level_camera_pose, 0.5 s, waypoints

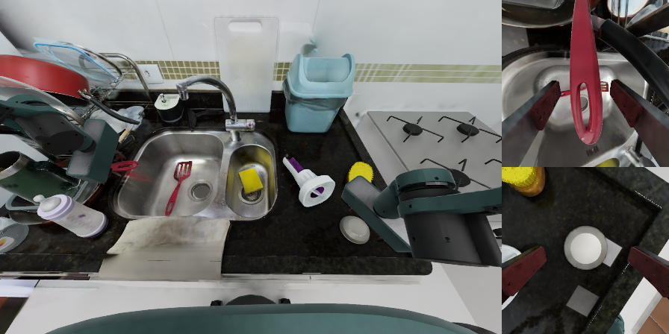R 300 440 165, 30 94 17, 50 0 -87, 86. L -427 427 347, -18 93 32, 0 -32 95, 52. Base. Head 0 52. Camera 512, 0 78 62, 100 0 0
R575610291530594517550500413086 L393607337482593532500468595052 B500500500 E500500

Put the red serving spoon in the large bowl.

R575610291531594517550500413086 L393609338483593532501468595009
